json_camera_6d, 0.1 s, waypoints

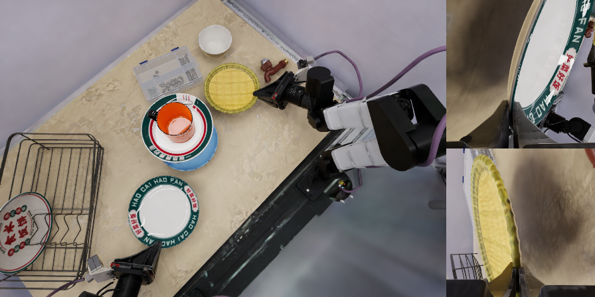R 112 -177 765, -73 -43 53, 41 34 85, 5. L -184 266 661, 9 -67 73, 6 -73 -68, 4. Camera 767, -1 -24 -97
{"right": {"position": [0.112, -0.177, 0.765], "rotation": [0.546, -0.835, 0.069, 0.409, 0.337, 0.848], "gripper": 0.005}, "left": {"position": [-0.184, 0.266, 0.661], "rotation": [-0.994, -0.109, 0.029, 0.061, -0.732, -0.679], "gripper": 0.004}}

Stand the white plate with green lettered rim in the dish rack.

{"right": {"position": [0.112, -0.191, 0.748], "rotation": [0.545, -0.836, 0.070, 0.407, 0.336, 0.850], "gripper": 0.000}, "left": {"position": [-0.194, 0.262, 0.642], "rotation": [-0.985, -0.170, -0.040, 0.158, -0.766, -0.624], "gripper": 0.000}}
